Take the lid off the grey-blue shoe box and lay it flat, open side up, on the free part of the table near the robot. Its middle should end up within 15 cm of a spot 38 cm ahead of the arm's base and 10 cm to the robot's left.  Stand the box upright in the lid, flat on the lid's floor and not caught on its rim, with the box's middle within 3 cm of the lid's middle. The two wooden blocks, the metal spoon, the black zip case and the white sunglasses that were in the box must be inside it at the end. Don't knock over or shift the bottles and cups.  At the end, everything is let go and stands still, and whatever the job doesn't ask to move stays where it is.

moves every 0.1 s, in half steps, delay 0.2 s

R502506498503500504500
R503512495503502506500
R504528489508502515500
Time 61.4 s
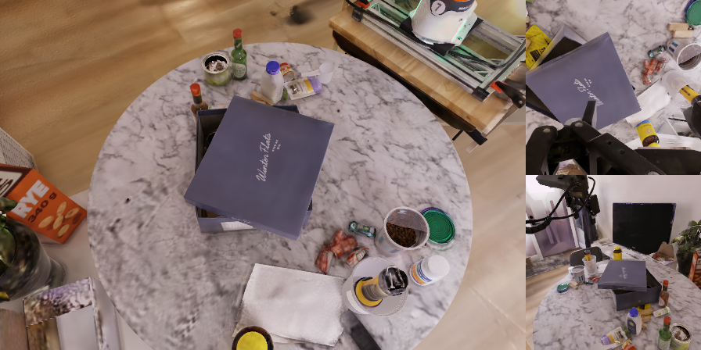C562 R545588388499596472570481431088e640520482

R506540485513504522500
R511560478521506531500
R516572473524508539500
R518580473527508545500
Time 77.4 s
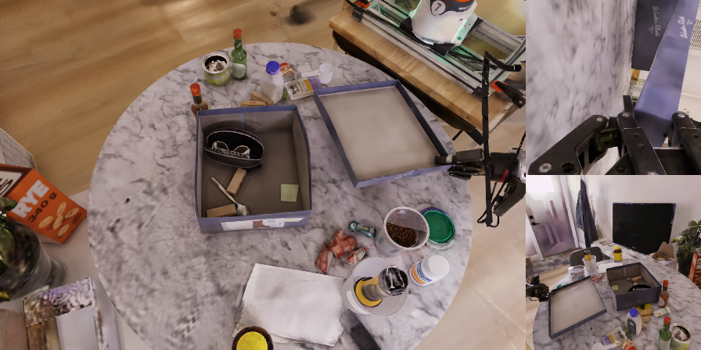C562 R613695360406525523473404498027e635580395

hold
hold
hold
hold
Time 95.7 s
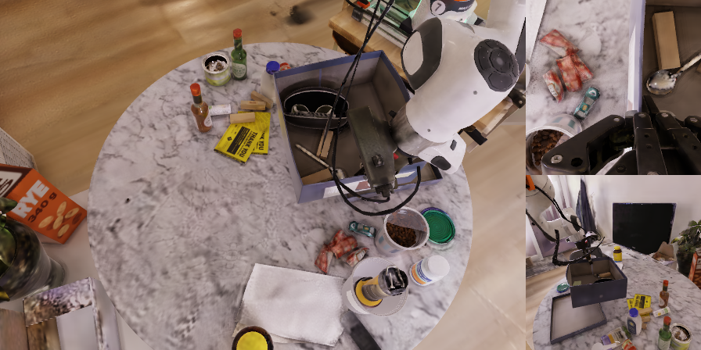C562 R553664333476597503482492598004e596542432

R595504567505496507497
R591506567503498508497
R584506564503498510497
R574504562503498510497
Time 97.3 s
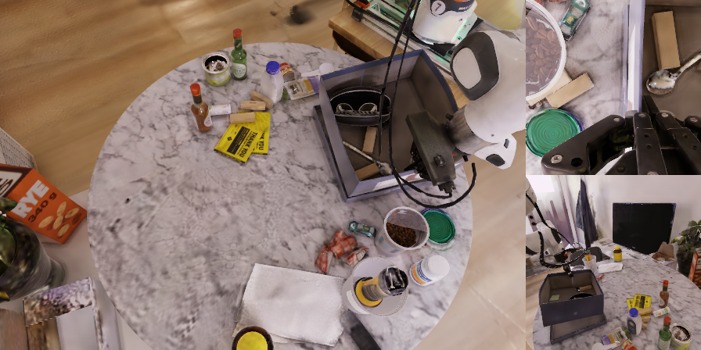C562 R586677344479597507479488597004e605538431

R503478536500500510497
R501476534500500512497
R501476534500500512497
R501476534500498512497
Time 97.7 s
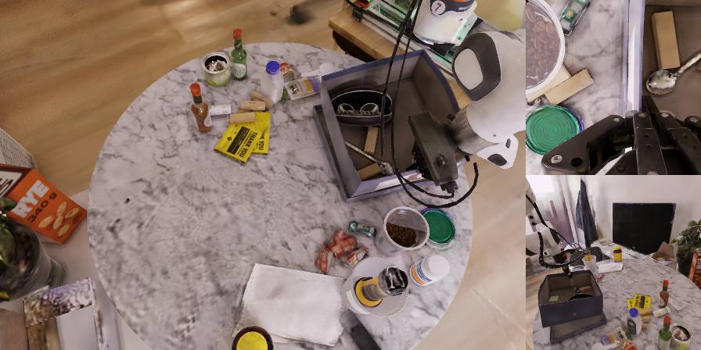C562 R587677344479597507478488597004e605538431

R503478532500498510497
R502482528499498506497
R501488522
R498494514
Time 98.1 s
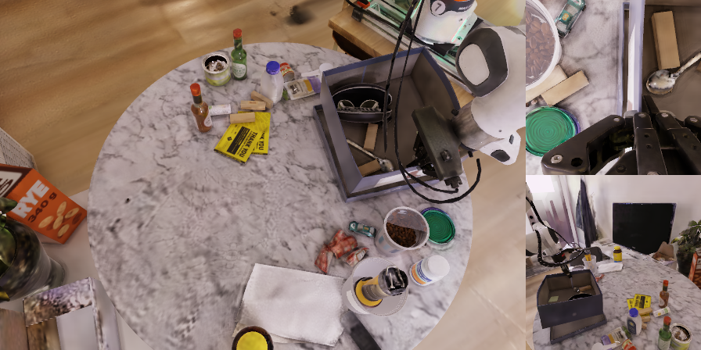C562 R587675346475597507478488597004e607537432

R497500505
R498504498
R499506494
R501506492
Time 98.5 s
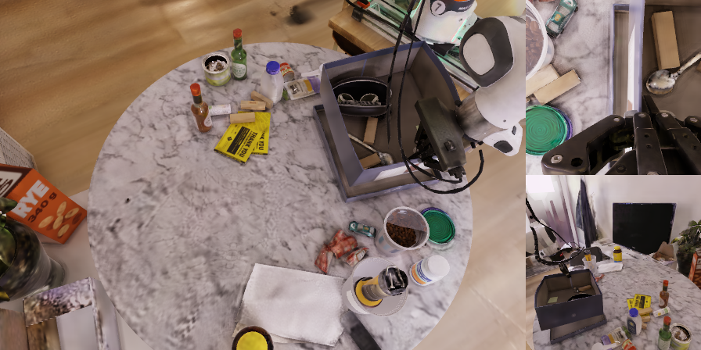C562 R587673349474596506478488597004e609534435

R503506493
R503506493
R501506494
R501506494
R499506494
R499504494
R499502494
R499500494
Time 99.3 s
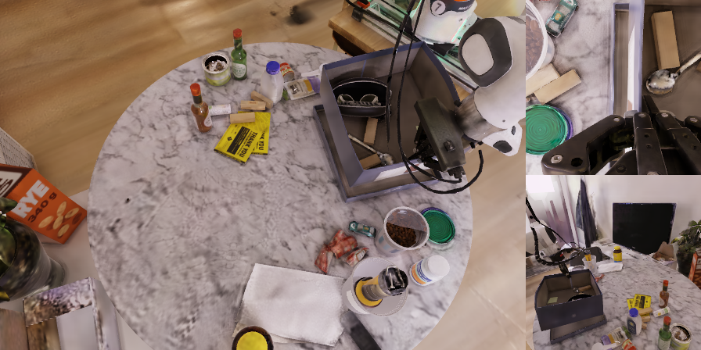C562 R587674349474596506478488597004e608534435

hold
hold
hold
hold
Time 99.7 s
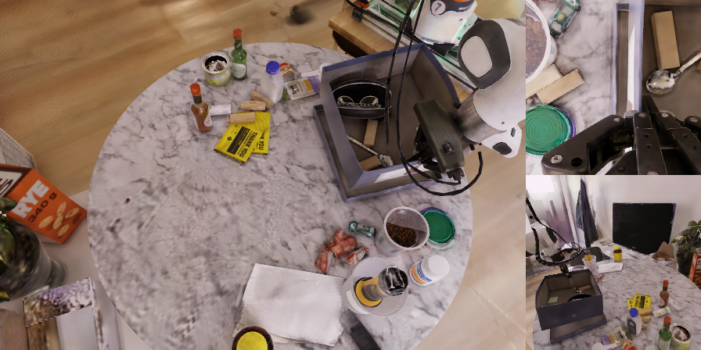C562 R587674348474597506478488597004e608535434

hold
R501508504
R501516504
R501532504
R501546504
R500554502
R500558498
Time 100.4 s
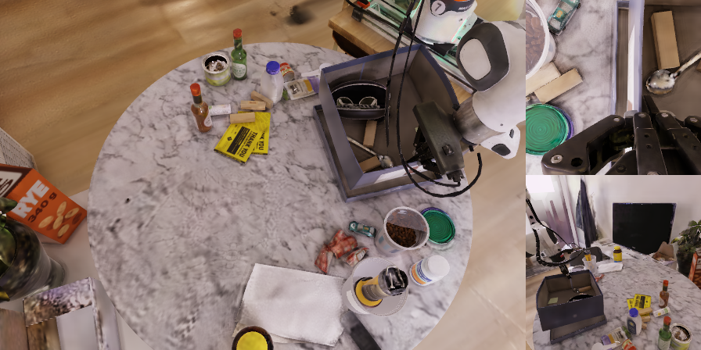C562 R587676348475596506477487596004e607536433

R494548485
R488534473
R480520463497504505497
R477512457497504505497
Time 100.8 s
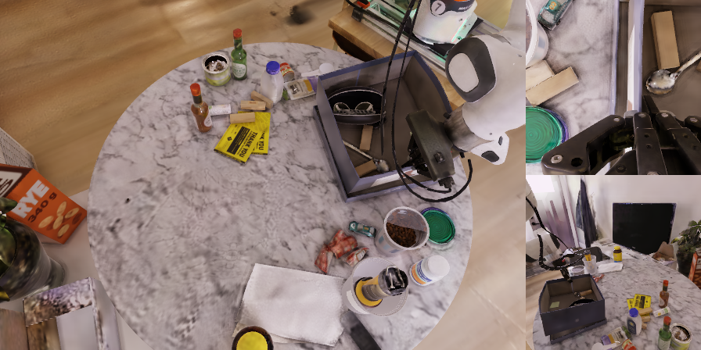C562 R587683349475597507476487596004e604539430

R478510461497504505497
R481510466497504505497
R485512482495504509497
R491516491492504511497
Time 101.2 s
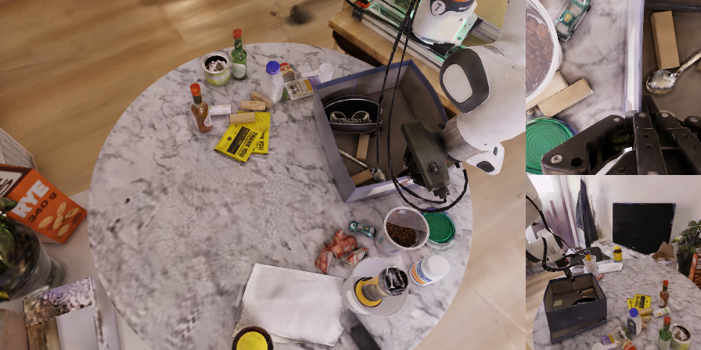C562 R584685343475597505476489597004e602543427

R498516498488504512497
R502518502484504513497
R505518507483504511497
R508518511485504508497
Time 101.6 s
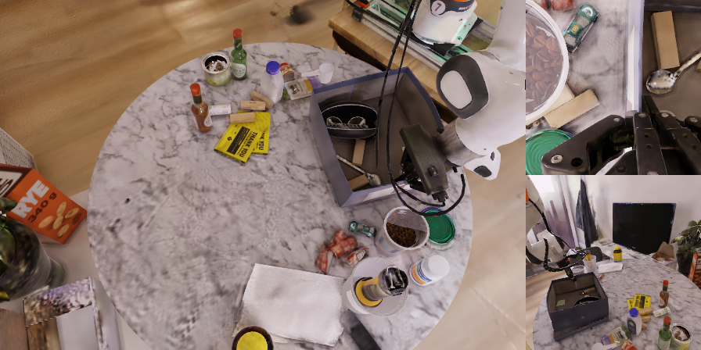C562 R582687341471596502477491597004e602544425

R508512511489504506497
R508510511492504503497
R505510509494504503497
R505508507494504503497
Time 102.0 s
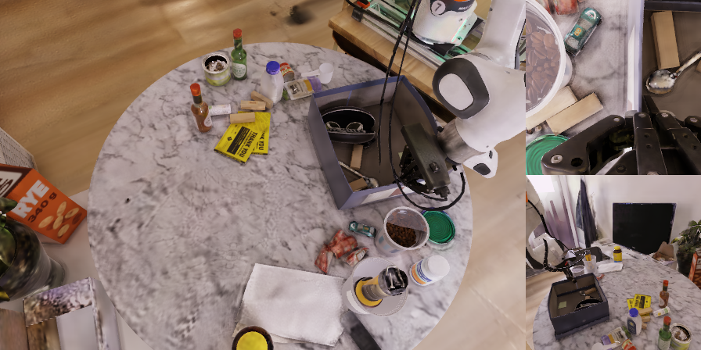C562 R582690341467594496477496597004e603544424

R505506507
R505504507
R505502507
R505502507
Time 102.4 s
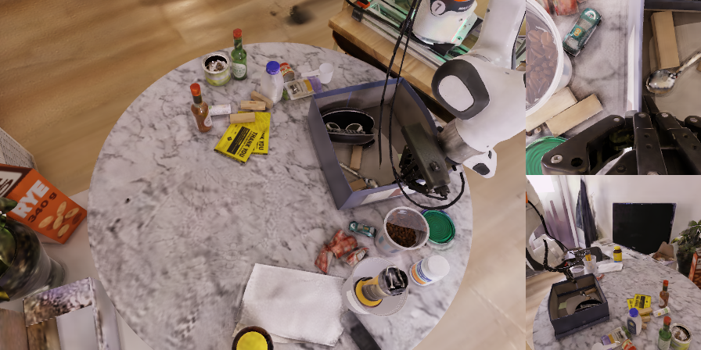C562 R582690341466594495478497597004e603545424

R505500507
R505500507
R505498507
R505498507
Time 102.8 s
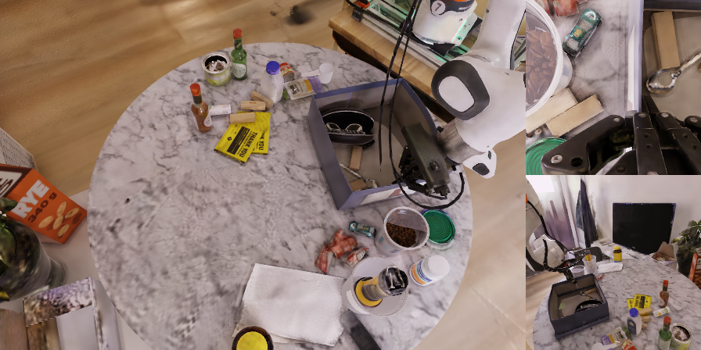C562 R582691341465594495478497598004e603545423

R505498507
R503498508
R501498504
hold
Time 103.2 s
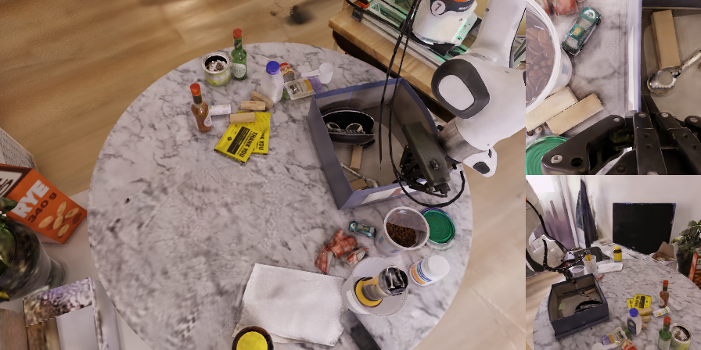C562 R583691342466594494479498598004e604544424

hold
hold
hold
R498498498502500500514
R498498498502500500506
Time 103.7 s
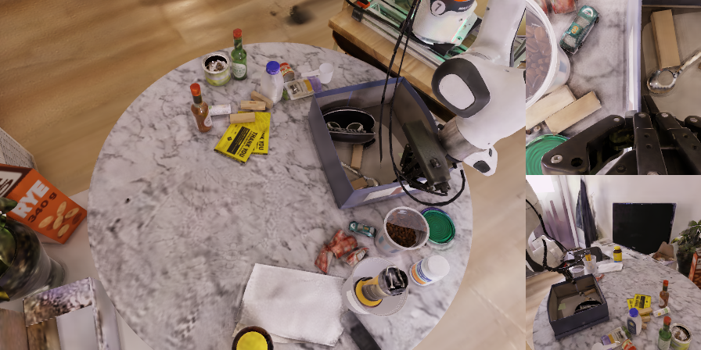C562 R583691342466594494479498598004e604544424

R498498498502500500505
hold
hold
hold
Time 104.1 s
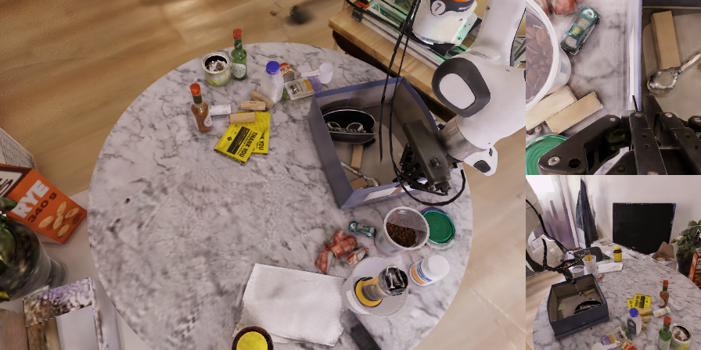C562 R583690342466594494479499598009e604544424

hold
hold
hold
hold
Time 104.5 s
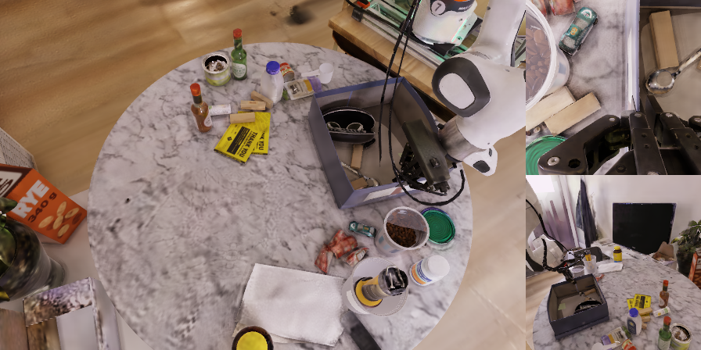C562 R583690343466594495480498598010e604544424

hold
R501502496500498500513
R502502498500500500513
R500502498500500500510
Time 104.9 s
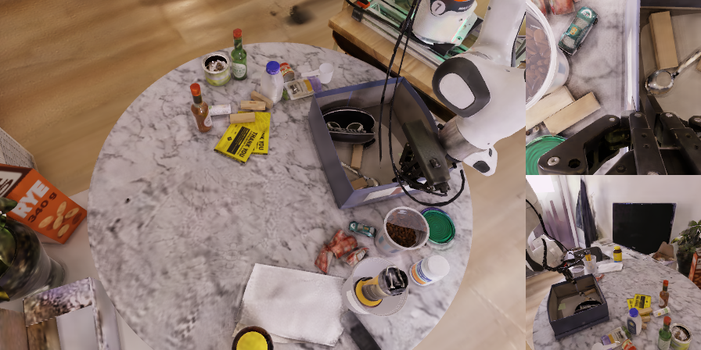C562 R583690343466594495479497598011e604544424

R500504500
hold
hold
hold
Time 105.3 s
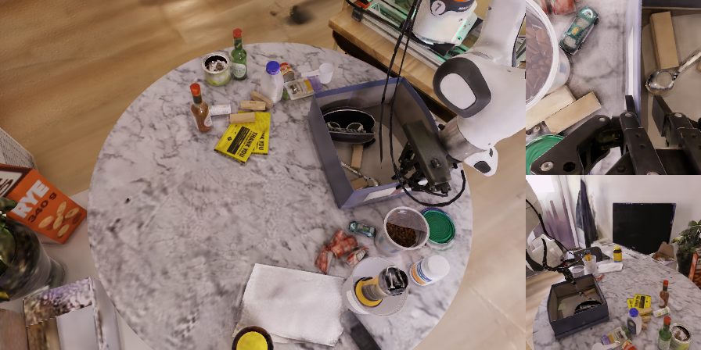C562 R583690342466594495479497598023e604544424

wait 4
R502500500498500498514
R502496498498500500514
R510472499498500500521
R518452499498500500511
R529416504498500500512
